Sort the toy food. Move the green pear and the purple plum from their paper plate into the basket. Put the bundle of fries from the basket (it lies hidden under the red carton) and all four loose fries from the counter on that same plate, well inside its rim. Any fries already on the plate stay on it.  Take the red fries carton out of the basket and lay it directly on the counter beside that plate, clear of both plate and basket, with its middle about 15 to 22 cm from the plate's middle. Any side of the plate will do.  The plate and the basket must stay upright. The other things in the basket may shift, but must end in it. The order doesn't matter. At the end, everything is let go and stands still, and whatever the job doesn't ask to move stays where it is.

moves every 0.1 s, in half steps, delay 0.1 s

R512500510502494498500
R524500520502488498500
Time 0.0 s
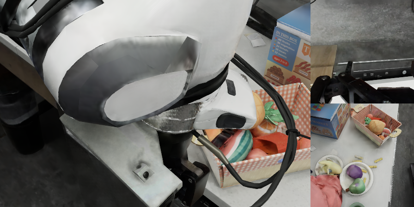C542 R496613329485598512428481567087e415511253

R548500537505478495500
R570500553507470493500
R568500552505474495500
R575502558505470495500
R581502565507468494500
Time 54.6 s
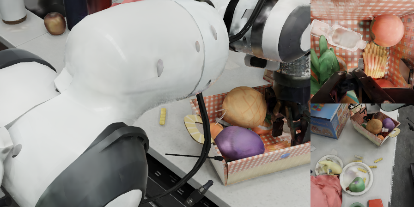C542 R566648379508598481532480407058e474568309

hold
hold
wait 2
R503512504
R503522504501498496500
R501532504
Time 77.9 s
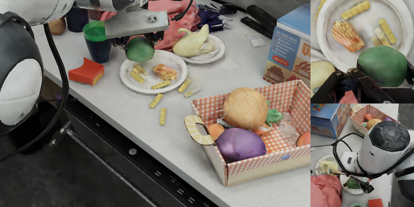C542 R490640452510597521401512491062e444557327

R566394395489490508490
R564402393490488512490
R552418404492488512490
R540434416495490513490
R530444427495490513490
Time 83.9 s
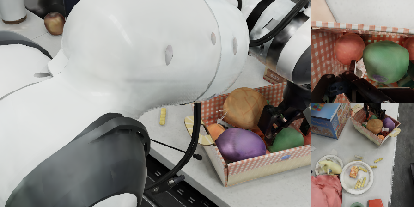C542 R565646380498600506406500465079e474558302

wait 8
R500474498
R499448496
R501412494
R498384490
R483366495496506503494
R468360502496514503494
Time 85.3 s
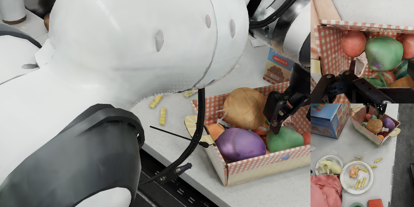C542 R566634380499600507406501465078e473555301

R442398516496520503487
R422436530495524503491
R407470535493524504494
R399496535491522504494
R398504531492522502494
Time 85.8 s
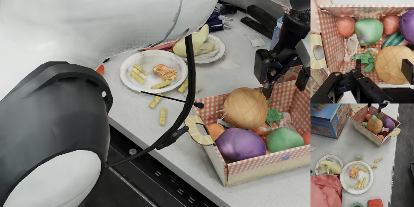C542 R557617385499600507404501473064e467547301

R402506528492522500495
R431504512494518499500
R431504512493518497494
R431504514495518497494
R419508523495520497500
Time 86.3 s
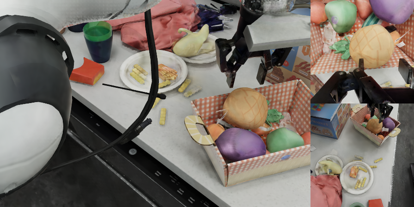C542 R541618392497600505402498481054e460541303

R436504515495516497500
R434512517495516497494
R432518518495518495494
R423526524495520495495
R440520516495516495500
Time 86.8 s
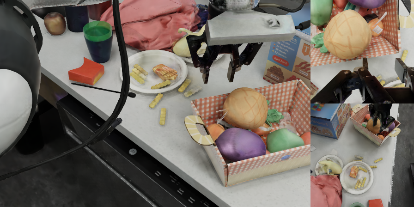C542 R529621398497600504401498489046e455537303

R442526516495516495494
R444534515495516495494
R438544519493518493495
R452534514494514493500
R456536513494514493495
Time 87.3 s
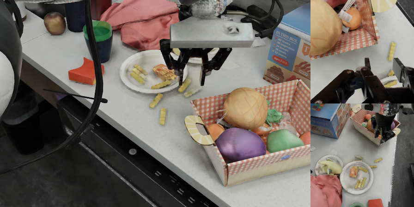C542 R516627403497600503400497496040e451536305

R463536509494514493494
R469536506494514493495
R473534508494512493500
R477530507494510493500
R489522504494508493500
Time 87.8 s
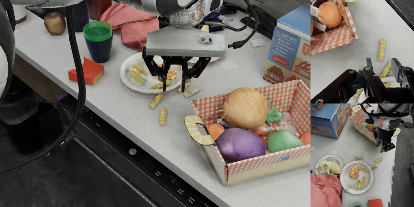C542 R508634406496600502400496502034e449536307

R493520506496508493500
R495518505496508491500
R495520505496508491500
R493520506494508493500
R493520507494506493500
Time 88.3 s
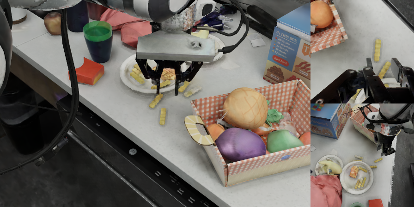C542 R505637407497600502400497504034e448536307

R495520507496506493500
R499518506496506493500
R503514504496506493500
R507510503496506493500
R507508503496504493500
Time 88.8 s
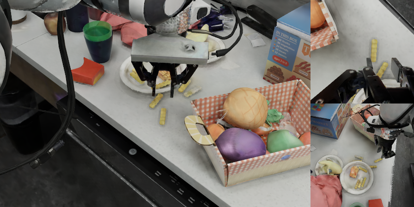C542 R503639408496600502400496506034e448536308

R507508503496504493500
R507508503496504493500
R505506503497504495500
R505504503
R504502501
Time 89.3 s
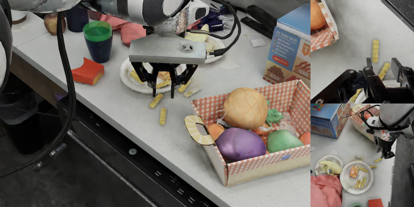C542 R503640408499600500400499507034e447536308

R504500501
R505498503
R503498504
R501498504
hold
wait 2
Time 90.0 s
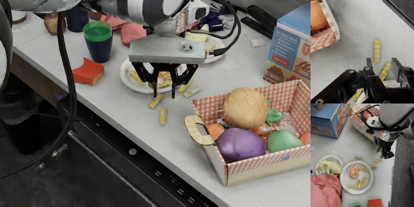C542 R504640408500600500400500508034e447536309

hold
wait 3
R498518498
R498538500
R496556501
R498564502500502498500
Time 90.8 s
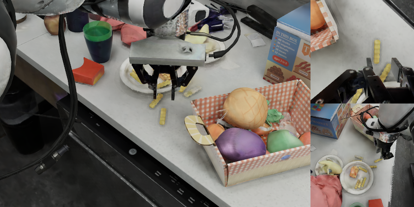C542 R504642408499600500400499508034e448538310

R498554502
R500544502
R500534500
R502526498
R502520498
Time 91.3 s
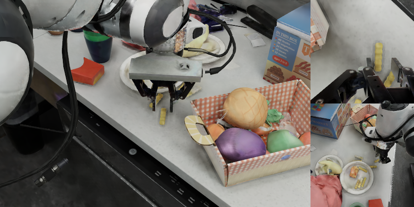C542 R503652409499600499400499508034e449541312

R501518496
R501518496
R501520496
R501522496
R501520496
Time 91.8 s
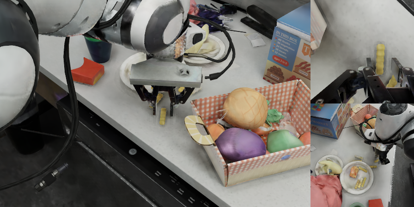C542 R504655409499600499400499508034e450543313

R501514496
R501506496
R499502496
R499500496
R499500494502500500466
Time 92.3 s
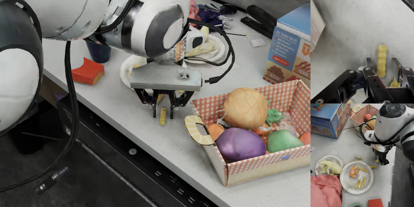C542 R504657409500600499400500508034e450544314

R498500492502500500466
R498498492500500500469
R494498493500500500478
R493498493500500502487
R493498495500500502488
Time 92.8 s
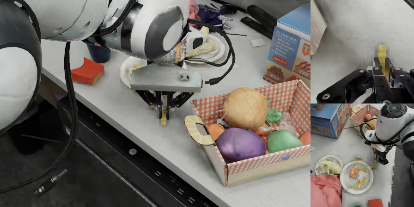C542 R504657409500600500400500509012e450543314

R495498497500500502488
R498498498500500502488
hold
hold
hold
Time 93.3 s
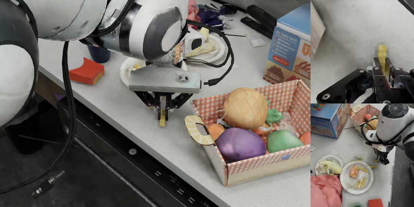C542 R504657408500600500400500509012e450542313

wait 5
R499498504
hold
hold
hold
hold
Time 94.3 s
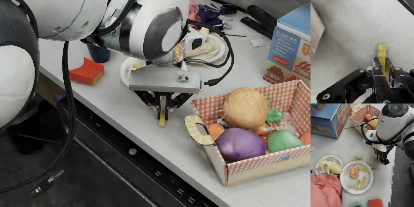C542 R503657408500600500400500509012e450542313

hold
R500480502500504500490
R500458500500510500490
R498440502498524500490
R499426504498538500490
R495438517496550499490
R493454528496554499490
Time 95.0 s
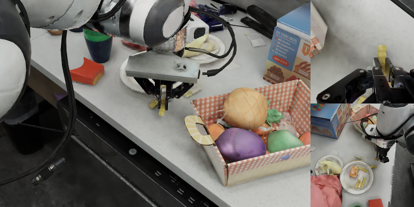C542 R504649410499600502402499520012e449540312

R489478545496556499490
R490496559496556499490
R492508573496558499490
R494518583495558497490
R497520588495558497490
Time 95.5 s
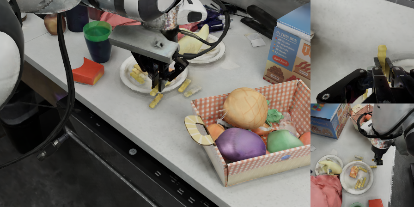C542 R500642418498600502414498551012e447543315

R498520590495558497490
R500522582495558497490
R503522573495558497490
R505532564497546496490
R505536556497536496490
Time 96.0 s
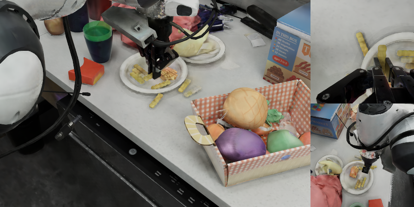C542 R498643431498600501436498577012e446555324

R505536544497524496490
R505536534497516495490
R505534524497510495490
R504532518497508495490
R500530512497506495490
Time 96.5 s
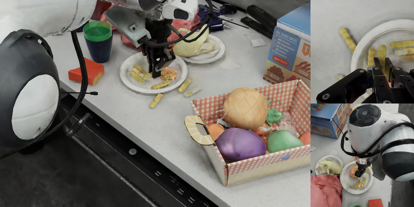C542 R498648437498600502445498584012e447565329

R500528510497506496490
R500528510499504494490
R502526510499504494490
R502522510499504494490
R504516511499504494490
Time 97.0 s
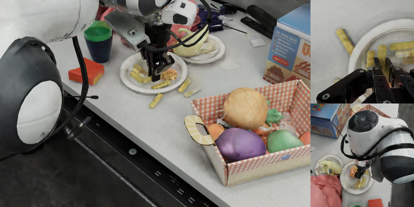C542 R498651438498600501446498584012e447568330

R504514511501504494514
R504512511501504494512
R504512509499504494512
R504512507499504496500
R502510508
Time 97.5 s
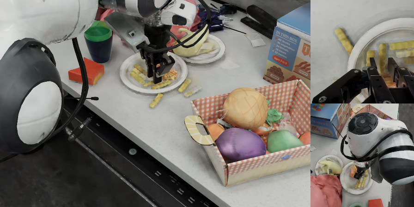C542 R498652438499600501446499584024e447569330

R503506504
hold
hold
R502496498
hold
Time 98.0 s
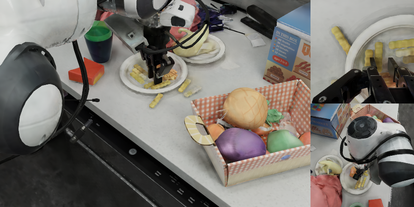C542 R499654439500600501447499585024e447571331

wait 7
R498500498
R496500499
R496500499
R496500499
R496500499
R496498499
R498498498
hold
hold
hold
R500486498500490498500
R502474498502480498500
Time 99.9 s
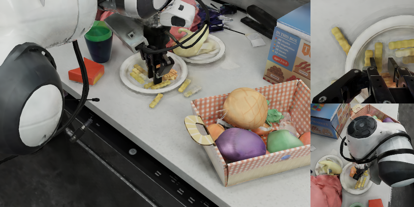C542 R498654439500600501447499585024e447571331

R502456489502466498500
R504446479502456498500
R503448467502450498500
R505456456499446496500
R506468450501446494506
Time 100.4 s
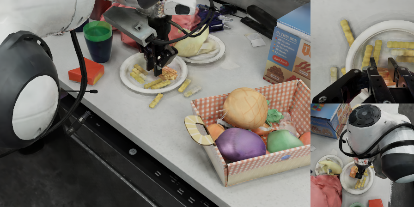C542 R498646438499600503431497572024e447565329

R505476446503444493506
R504484440503446493507
R503488436503450493500
R505490444500460492500
R504492448500464492500
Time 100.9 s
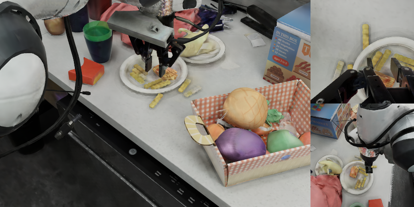C542 R499641430497600504412496548033e447553323

R503494456502468491500
R505496464503472493500
R508496468503476493500
R509496472503480493500
R511496475502480491505
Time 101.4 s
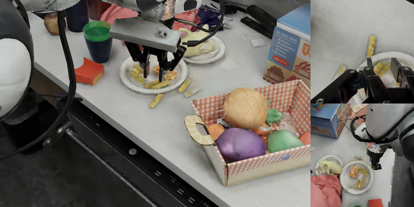C542 R498640424497600503406496533033e447545318

R511496475504480491505
R510496480504482491500
R511498484503486493500
R510498490503490493500
R511500494503494493500
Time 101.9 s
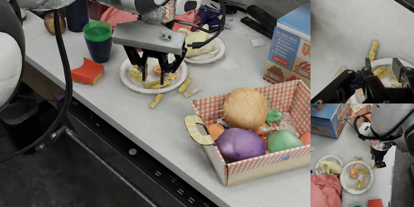C542 R498639421497600504403496525038e446542315

R512500498502494491500
R514500497502494491500
R510500498503496493500
R508500498
R504498499
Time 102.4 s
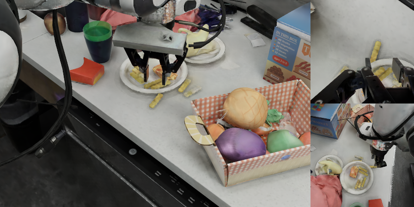C542 R499640420500600505403499523038e446541314

hold
hold
hold
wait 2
R498522500502504500500
R498542500506506499500
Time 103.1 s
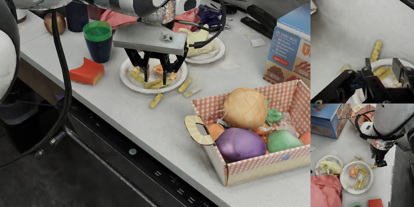C542 R499639420500600505403499523038e446540314

R496560501506510499500
R496564501506512499500
R496552503506512499500
R499544504504510499500
R501538506502508500500
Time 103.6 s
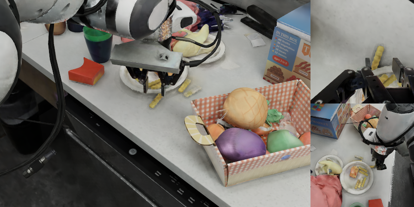C542 R499648420502600509403500524038e446541314

R502534508500508500500
R504530507500508500500
R504528509500508500500
R506528509500508500500
R506528511500508500500
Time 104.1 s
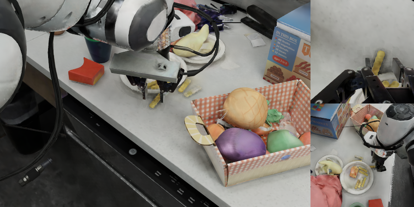C542 R498653419502600510403499525038e447542315

R506528511500508500500
R506526511500506500500
R506520511500506500500
R506514511500506498500
R506510511500506498500
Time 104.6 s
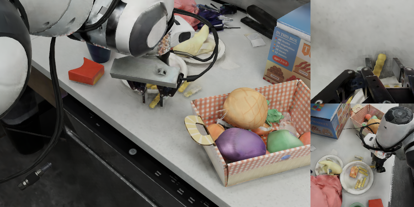C542 R498656420502600510403499525038e447543316

R506510511500506498500
R506508509500506498462
R506506509500504498462
R506504509500502498465
R503500505500502500475
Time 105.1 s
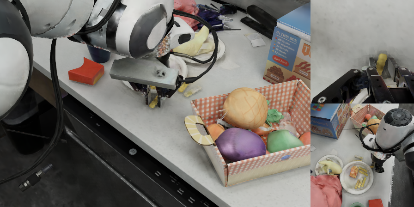C542 R498657420502600510404500528021e447544316

R503500504500500500484
R502500500500500500488
R500500498500500500488
R499500496500500500488
hold
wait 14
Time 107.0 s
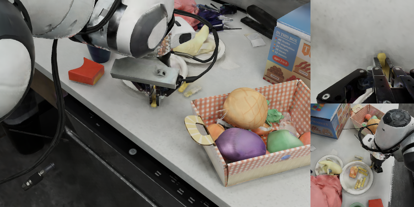C542 R499657421503599510404500528011e447545317

hold
hold
hold
hold
hold
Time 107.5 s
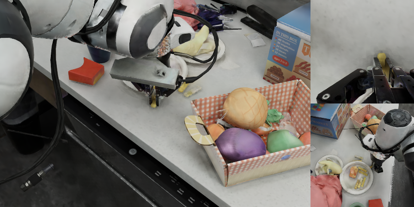C542 R499657421503599510404500528011e447544316

hold
R501496484
R501492467
R503482463500506502490
R503472465502510502490
R500450480507524503490
R496432491509536504490
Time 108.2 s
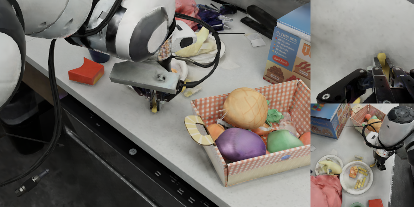C542 R500656416503600509405500531011e447541314

R492428512511544506490
R489432527514548507490
R485452546512550508490
R484472560512552508490
R485486577512552508490
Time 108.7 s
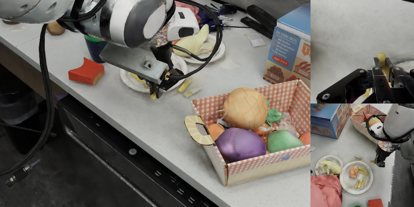C542 R499646417505599513417496556011e444536311

R488492592514552507490
R494498603514552507490
R497504609514552507490
R500506612514552507490
R500506612514552507490
